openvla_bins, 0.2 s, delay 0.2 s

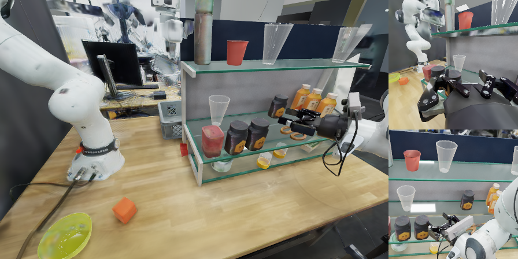R 316 -53 543, -76 -33 56, 65 -41 64, 89. Camera 537, 3 -84 -55

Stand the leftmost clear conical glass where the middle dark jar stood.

138 82 129 123 138 128 255
